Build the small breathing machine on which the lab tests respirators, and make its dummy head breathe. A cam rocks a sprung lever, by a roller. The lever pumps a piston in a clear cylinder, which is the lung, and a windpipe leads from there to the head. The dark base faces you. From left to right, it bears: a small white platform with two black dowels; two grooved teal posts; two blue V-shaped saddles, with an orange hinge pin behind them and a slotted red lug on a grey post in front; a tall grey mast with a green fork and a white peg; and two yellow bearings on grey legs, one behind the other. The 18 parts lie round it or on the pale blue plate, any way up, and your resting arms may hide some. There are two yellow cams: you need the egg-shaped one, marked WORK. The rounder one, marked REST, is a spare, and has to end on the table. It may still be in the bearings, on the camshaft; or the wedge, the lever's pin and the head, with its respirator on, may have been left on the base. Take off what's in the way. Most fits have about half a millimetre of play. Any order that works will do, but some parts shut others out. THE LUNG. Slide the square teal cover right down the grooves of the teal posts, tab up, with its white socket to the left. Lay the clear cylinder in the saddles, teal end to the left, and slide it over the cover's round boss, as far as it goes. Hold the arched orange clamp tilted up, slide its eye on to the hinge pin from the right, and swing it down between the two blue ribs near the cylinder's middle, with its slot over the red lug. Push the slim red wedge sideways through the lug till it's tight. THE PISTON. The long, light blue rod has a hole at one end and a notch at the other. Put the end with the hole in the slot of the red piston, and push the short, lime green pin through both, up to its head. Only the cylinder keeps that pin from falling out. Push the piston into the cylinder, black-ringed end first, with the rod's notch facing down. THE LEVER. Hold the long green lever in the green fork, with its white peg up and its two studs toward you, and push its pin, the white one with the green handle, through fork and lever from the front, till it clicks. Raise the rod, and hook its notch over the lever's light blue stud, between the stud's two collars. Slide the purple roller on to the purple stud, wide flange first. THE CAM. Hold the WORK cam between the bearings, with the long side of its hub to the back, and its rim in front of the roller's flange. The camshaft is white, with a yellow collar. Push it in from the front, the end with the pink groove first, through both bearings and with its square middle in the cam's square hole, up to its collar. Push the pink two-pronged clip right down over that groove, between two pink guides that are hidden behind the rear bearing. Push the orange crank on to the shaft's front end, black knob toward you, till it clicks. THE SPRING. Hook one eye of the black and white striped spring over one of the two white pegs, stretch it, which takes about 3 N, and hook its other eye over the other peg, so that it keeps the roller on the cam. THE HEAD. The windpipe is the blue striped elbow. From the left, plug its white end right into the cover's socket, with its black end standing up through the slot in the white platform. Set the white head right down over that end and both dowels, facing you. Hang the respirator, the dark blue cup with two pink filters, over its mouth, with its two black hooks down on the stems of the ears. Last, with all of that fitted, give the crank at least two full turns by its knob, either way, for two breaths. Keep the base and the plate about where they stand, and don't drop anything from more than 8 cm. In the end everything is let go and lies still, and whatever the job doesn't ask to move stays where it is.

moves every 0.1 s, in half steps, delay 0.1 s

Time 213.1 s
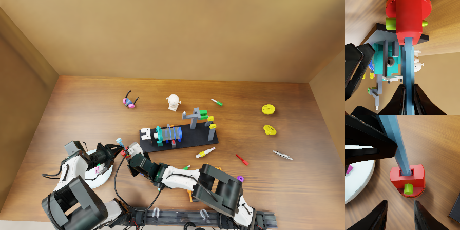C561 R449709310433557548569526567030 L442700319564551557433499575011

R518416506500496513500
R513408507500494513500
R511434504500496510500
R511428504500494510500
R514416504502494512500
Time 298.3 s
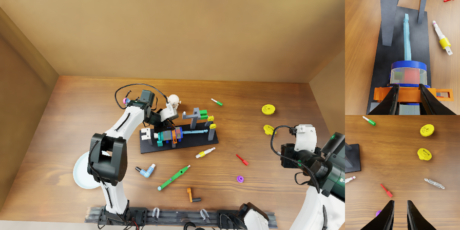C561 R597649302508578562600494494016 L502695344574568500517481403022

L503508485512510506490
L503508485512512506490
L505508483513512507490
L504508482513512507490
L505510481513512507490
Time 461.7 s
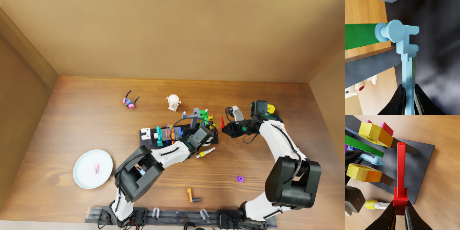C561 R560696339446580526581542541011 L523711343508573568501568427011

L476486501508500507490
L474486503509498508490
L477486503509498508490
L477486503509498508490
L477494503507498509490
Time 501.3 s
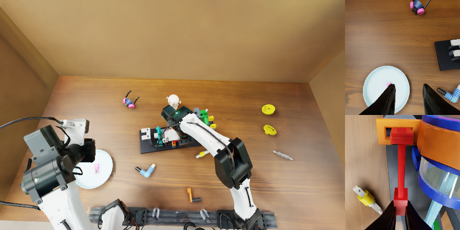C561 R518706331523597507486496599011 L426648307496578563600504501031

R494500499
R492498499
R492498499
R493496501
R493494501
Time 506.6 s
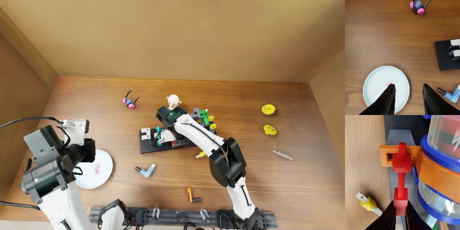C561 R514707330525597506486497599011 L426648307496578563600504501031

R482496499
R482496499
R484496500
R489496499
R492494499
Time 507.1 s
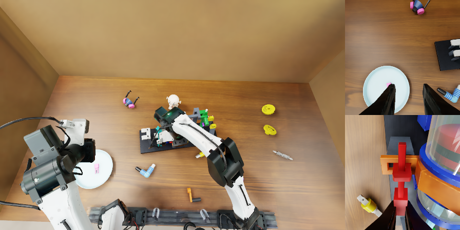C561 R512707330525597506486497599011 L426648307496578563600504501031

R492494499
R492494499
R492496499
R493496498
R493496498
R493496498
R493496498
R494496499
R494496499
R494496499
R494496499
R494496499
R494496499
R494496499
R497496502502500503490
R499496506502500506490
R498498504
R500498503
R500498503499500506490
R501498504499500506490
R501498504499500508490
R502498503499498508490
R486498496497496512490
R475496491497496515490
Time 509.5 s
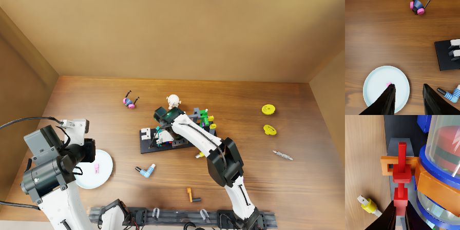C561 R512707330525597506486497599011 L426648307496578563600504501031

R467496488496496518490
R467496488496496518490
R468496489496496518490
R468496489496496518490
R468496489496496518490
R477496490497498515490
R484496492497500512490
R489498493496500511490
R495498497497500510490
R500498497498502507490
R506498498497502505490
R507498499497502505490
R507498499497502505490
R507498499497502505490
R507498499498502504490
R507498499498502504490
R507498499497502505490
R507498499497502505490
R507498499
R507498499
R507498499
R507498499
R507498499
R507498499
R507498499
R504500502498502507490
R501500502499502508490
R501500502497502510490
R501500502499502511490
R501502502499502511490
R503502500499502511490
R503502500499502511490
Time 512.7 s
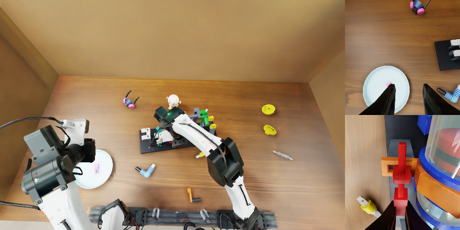C561 R512707330524597505485498599011 L426648307496578563600504501031

R503502500499502511490
R487500493497500515490
R469498486498498520490
R469498486498498520490
R472498487498498520490
R472498487496500518490
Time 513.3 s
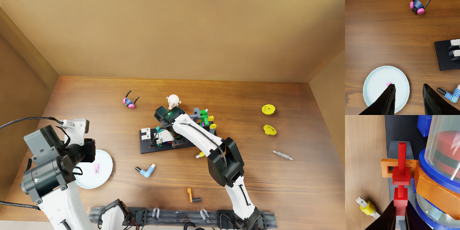C561 R511707330523597505484498599011 L426648307496578563600504501031

R472498487496500518490
R474496493499500518490
R477494500502502519490
R477500490498500517490
R477508477492500516490
R477504477492500516490
R479500476492498516490
R479496486495500517490
R479490496499502518490
R478494497502502519490
R476496499502502519490
R483498498500502516490
R490498497500502513490
R496500498499504511490
R500500497497504510490
R508502497498504507490
R510502497497504505490
R510502497497504505490
R510502497498504507490
R510502497498504507490
R510502497498504504490
R510502497498504504490
R510502497499504506490
R510502497499504506490
R510502497498504504490
R510502497498504504490
R510502497498504504490
R510502497498504504490
R510502497498504504490
R510502497498504504490
R498504501499506508490
R487506506500506513490
R475502494498504517490
R465498485496500521490
R468498485496500521490
R468498485495500519490
R468498485495500519490
R468498485496500521490
R470498491498502520490
R472496497501502520490
R472502487496502518490
R473506478491500517490
R473504476491500517490
R473502476491500517490
R473496486495502519490
R474494493498502520490
R474494493498502520490
R479496493498502517490
R485496494497504515490
R491498495497504512490
R496500495497504510490
R502502496496506508490
R506504495496506508490
R505504496498506507490
R505504496498506507490
R505502496498506507490
R506504495498506507490
R505502496498506507490
R506504495498506507490
R505502496498506507490
R506504495498506507490
R505502496498506507490
R506502495498506507490
R505502496498506507490
R506504495498506507490
R505504496498506507490
R506502495498506507514
R505502496498506507510
R506504495498506507507
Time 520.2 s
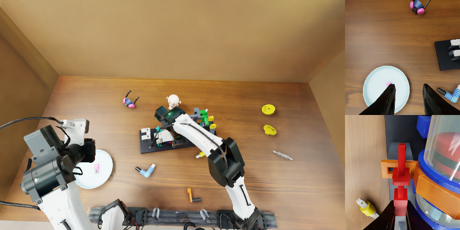C561 R507705330513599506485496599022 L426648307496578563600504501031

R538516500496506488500
R552534507497506480500
R549536507497504480500
R532514511500504484500
R511488514504504489500
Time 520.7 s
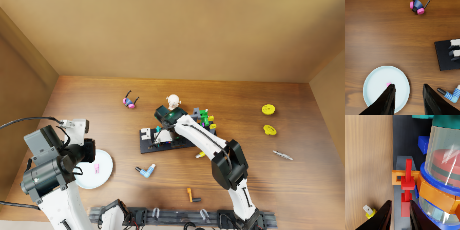C561 R508704328512599504486498599021 L426648307496578563600504501031

R504486512501502489500
R496488514501502489500
R521478501504494486500
R547466488512490486500
R571466477514484482522
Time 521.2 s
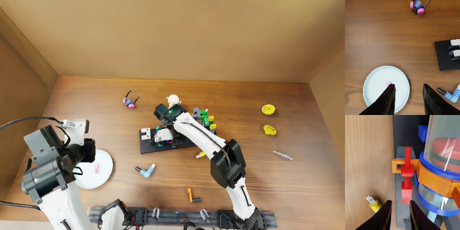C561 R510702327518598502487500599021 L426648307496578563600504501031

R582460478516482485522
R583466483517482486511
R585482476513480484500
R586494470509480483500
R581496467509478483500
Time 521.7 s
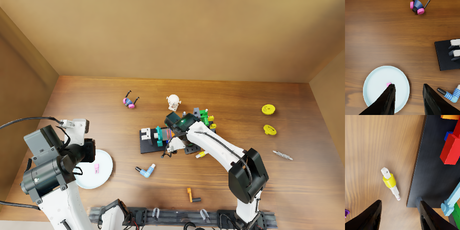C561 R526699319526596508479497598042 L426648307496578563600504501031

R577498465508478484500
R577498465508480484500
R577500465508480484500
R577502465506482482500
R577502462506484482500
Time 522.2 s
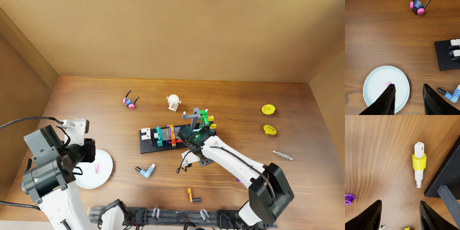C561 R541701308532594513469498595042 L426648307496578563600504501031

R575504463505484483500
R575504463505486483500
R575504463505486483500
R573504463505488483500
R571504461505488483500
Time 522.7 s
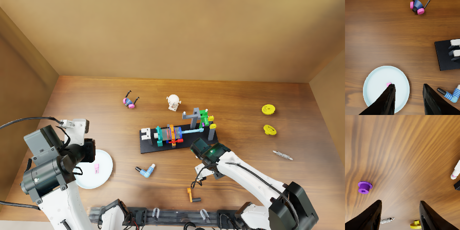C561 R557704296539591515462501593042 L426648307496578563600504501031

R570504460504490482500
R569504458502492483500
R554500472502492486500
R544498475504494489500
R541498475504494492500
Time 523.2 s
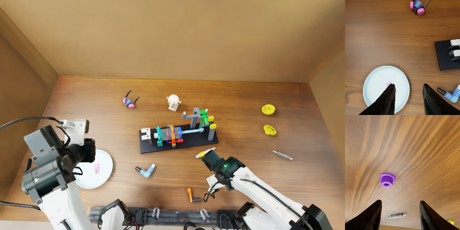C561 R567706288543589518460501592042 L426648307496578563600504501031

R540498473504496492500
R534498478504496492500
R527504492502496493500
R524508501502496493500
R521512507501496492500
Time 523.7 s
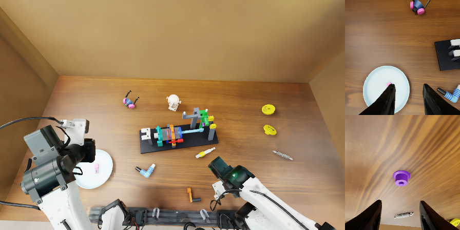C561 R573707283543588519461500592042 L426648307496578563600504501031

R517512509501494492500
R517510509501496492500
R517510509499496493500
R515508509499494493500
R512504506499494493500
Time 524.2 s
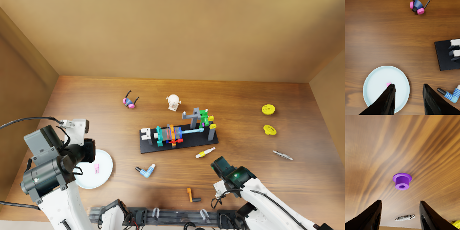C561 R574710284543588520461498592042 L426648307496578563600504501031

R511500504499494493500
R510498503499496493500
R508498504501496492500
R508498504502496493500
R508498504501496494500
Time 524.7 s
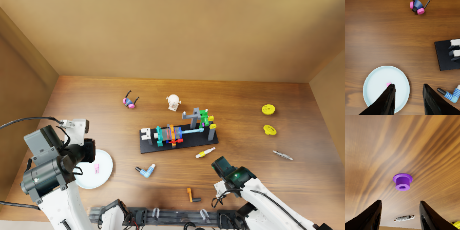C561 R575710284544588520460499592042 L426648307496578563600504501031

R505498503
R502498503
hold
hold
hold
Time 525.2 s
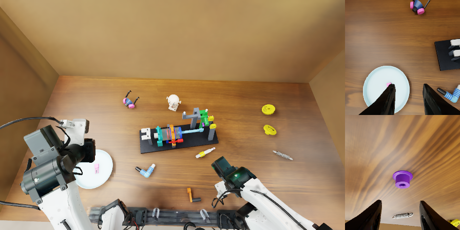C561 R576710285545587521458500591042 L426648307496578563600504501031

R507518502496502498500
R514534504495500497500
R516532498492498496500
R516530495491498495500
R514526502
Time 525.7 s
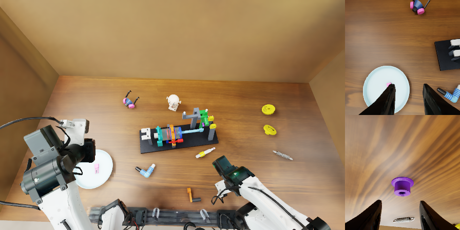C561 R577715286546587519459501591042 L426648307496578563600504501031

R512522498
R512518496
R510516500
R510516500
R509516498
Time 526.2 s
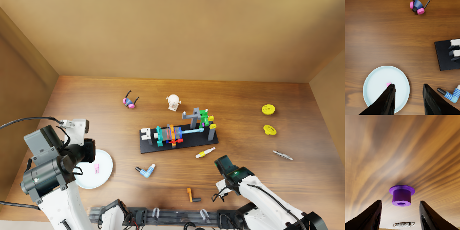C561 R579719287547587519459502591042 L426648307496578563600504501031

R509516498
R508512497
R506508501501498502500
R504506505505500503500
R502504503504500502492
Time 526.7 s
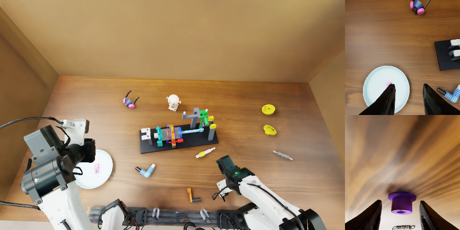C561 R581721287546587520459501591042 L426648307496578563600504501031

R500500500501500502492
hold
hold
hold
hold
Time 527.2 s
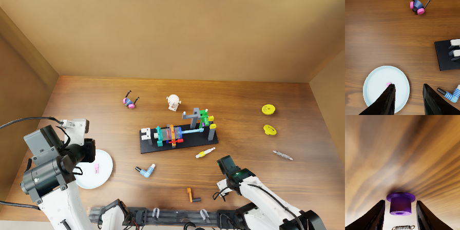C561 R581721288546586520459500591035 L426648307496578563600504501031

R499500498500500500493
R499502498500500500493
hold
hold
hold
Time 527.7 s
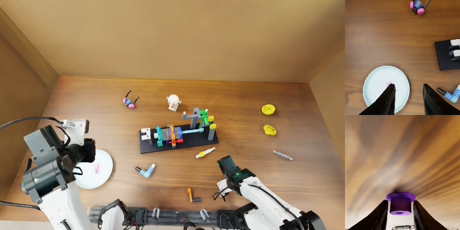C561 R581721288546586520459500591029 L426648307496578563600504501031

hold
R500500500500500500481
R500500500500500500481
R500500500500500500489
R500500500500500500489
R500500500500500500489
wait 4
R497472510504500502490 L506510518501510502500
R492444519508500504490 L513520536501520504500
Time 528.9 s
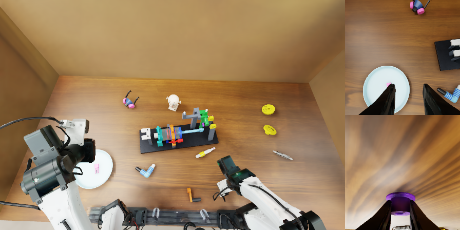C561 R581721287546587520459501591021 L426648307495577563600505501031

R488440527511500504490 L513522533500522503500
R475448543520504512490 L526532533500530503500
R469460538521510514490 L534536539504536505500
R462464545529518520490 L549540540505546506500
R457466555537524527490 L558544538505550506500
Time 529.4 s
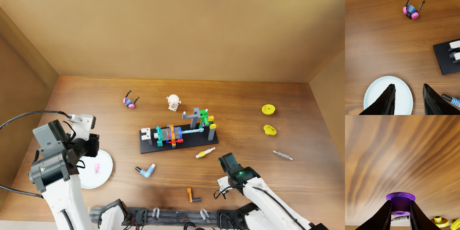C561 R580714290544586524462494592021 L428652315501576565599509488031

R458470554536528530490 L566546532507552505500
R455470553538528531490 L569544529507554505500
R454472552536528533490 L573542524507554505500
R455474549533528532490 L573540521508554504500
R455476549532528534490 L575542517508554504500
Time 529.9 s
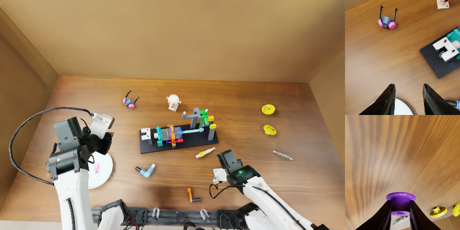C561 R575711297538586535480471594021 L439660322518573566590515460031

R453478547530528535490 L578540515510556503500
R453476547529528536490 L580538513510556503500
R450474547529528536490 L580538511508556501500
R450470550530528538490 L581536509510554500500
R449470548530528538490 L582536507510554500500
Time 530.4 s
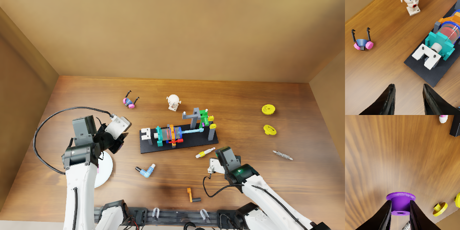C561 R568709305529584545506451587021 L453668326538570561571521432031

R450470547530528540490 L583534505510554500500
R449468545530528540490 L582534504512554498500
R449468545528528542490 L584532503512554498500
R449466545526526543490 L584532500513554497500
R449466545525526544490 L587532500513554497500
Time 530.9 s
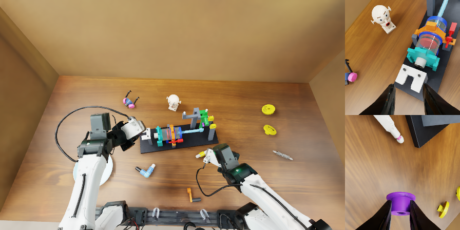C561 R562706312521581555532441574021 L468674329554566552546528416031

R446464545525524544490 L587534497512554496500
R445464543526524546490 L587534494512554496500
R447464542524524547490 L586534493513554494500
R447464539523522548490 L588522499518554494500
R447464539522522547490 L592512504521552491500
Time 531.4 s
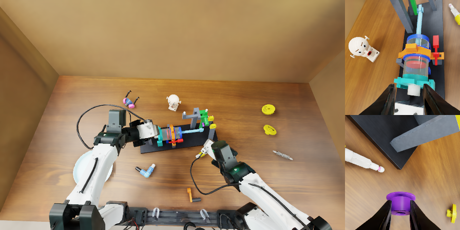C561 R557702318513576564555441559021 L482680332568562540521535409031

R446464538520520548490 L593510505523552490500
R446464538520520548490 L595506507524552489500
R448470534519520549490 L594512502524552489500
R451478526514520547490 L594514499524552489500
R461484515509512537490 L567506495518538491500
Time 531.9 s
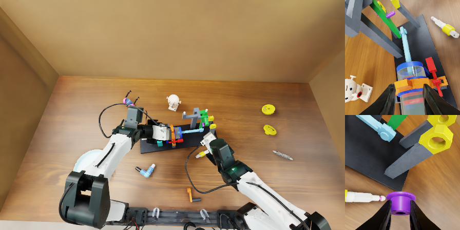C561 R550699324504568573578453540021 L500687333580556522492546411031

R463492511506512536490 L552506485515532490500
R463498511507512538490 L544506478516530488500
R457496514508514542490 L547514476514530489500
R456496512508514545490 L548526470509530493500
R454492513507514548490 L533522471503522495500
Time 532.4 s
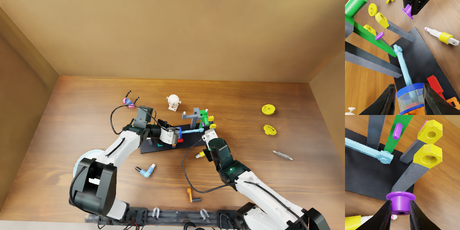C561 R545697327498563577590467530021 L507689332585551515481555418031

R454490513509514549490 L521516475501516494500
R456492512506512546490 L512508483499510496500
R457492511505512545490 L511508481499510496500
R468486518504508537490 L509508483496508495500
R475480523505506529490 L509510483496508495500
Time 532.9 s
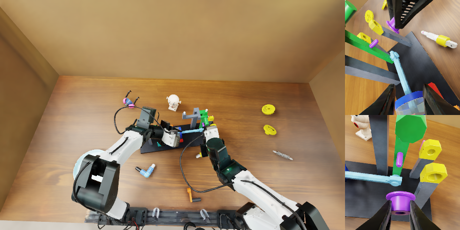C561 R539694331490555583598490518021 L510691331586550512478557421031

R479476525505504522490 L509508485498506497500
R481470528506504518490 L507504489
R482462532508502517490 L503500495
R482460529510500515490
R487470526506500511490
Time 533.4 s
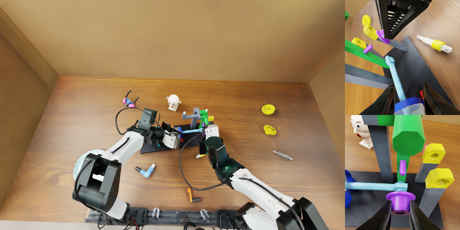C561 R538693333488553584599499515021 L511692329587549508476556421031

R490482523503500508490
R493486523504500505490
R495490522502498503490
R495486522
R491484520505498503490
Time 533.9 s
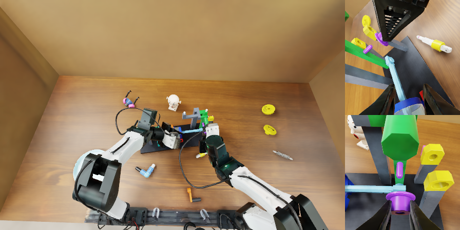C561 R539695335489554583599500513021 L511692329587549508476556421031

R488480517505496503490
R488480514505496503490
R488478514505496503490
R488478514505496503490
R490480516505498503490
R493484511
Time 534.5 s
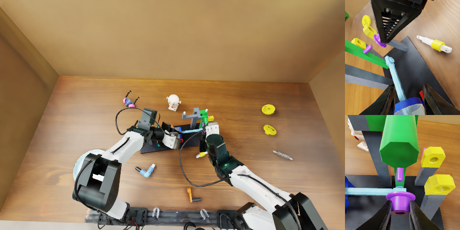C561 R538693336488553584599501514021 L511692329587549508476556421031

R497494505
hold
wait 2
R503510498499500498490
R506520495
R508528491496500495490
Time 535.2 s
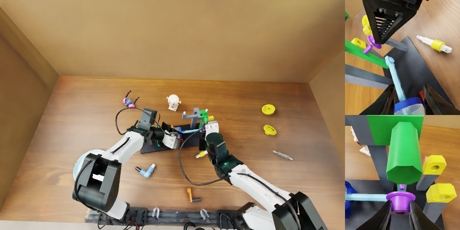C561 R537692338487551585599501514021 L511692329587549508476556421031

R510536487493498495490
R510538484493498495490
R509534485493498495490
R502516496498500497490
R498498507503500500490
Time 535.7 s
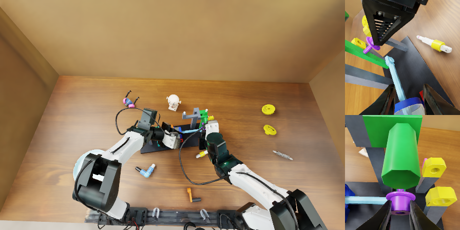C561 R537693339487550586599501515021 L511692329587549508476556421031

R499498506
hold
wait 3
R498500501
R498500504
R498500507
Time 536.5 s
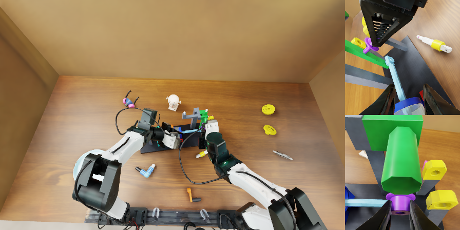C561 R537692340487549586599501515021 L511692329587549508476556421031

R498500507
R499500506
R499498506
R498498507
R498498507
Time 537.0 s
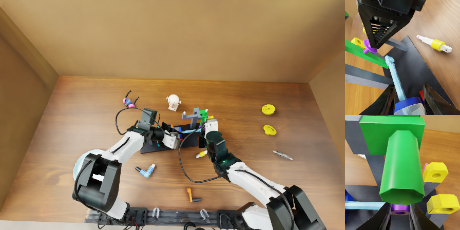C561 R537692341487549586599501514021 L511692329587549509476556421031

R499500506
hold
hold
hold
hold
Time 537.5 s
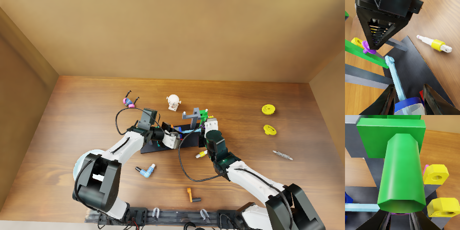C561 R537693341487549586599501514021 L511692329587549509476556421031

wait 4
R500498503
R498498507
R497498510
R497498510
R497498510
R497498510
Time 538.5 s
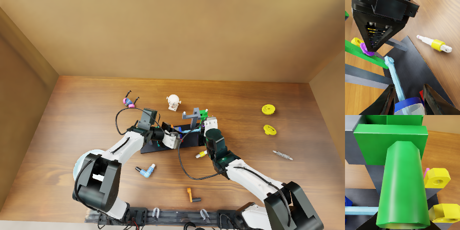C561 R537692343487549586599501514021 L511692329587549509476556421031

R499500511
R499498511
R498500507
hold
hold
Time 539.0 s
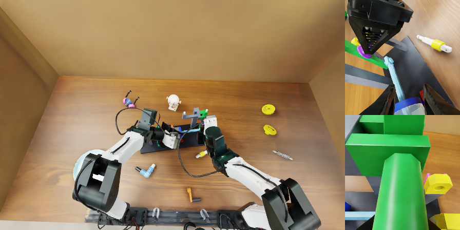C561 R536693345487549586599501514021 L511692329587549509476556421031

hold
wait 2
R500498500500500500520
R500498500500500500520
R499500498500500500513
hold
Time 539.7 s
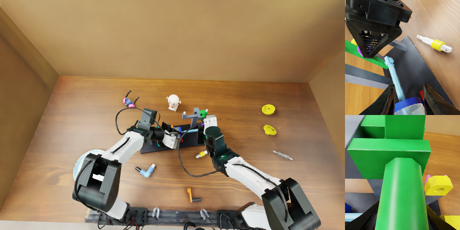C561 R536692345487549586599501514039 L511692329587549509476556421031

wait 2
R501498469
R504494441497498500500
R510488426495498497500
R513484426493500495500
R534472455493508488500 L503502490494494502500
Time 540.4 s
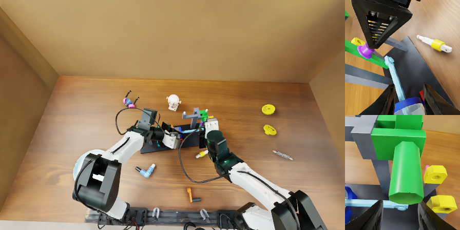C561 R537690338485551585599500517039 L511692329587549509476556421031

R555462479492516481500 L505504478488488504500
R548460500499516483500 L505504478487488506500
R561454506502520480500 L512510480479482506512
R582470494497524474500 L518518484473476508512
R576478493497524477500 L515522483473478508506
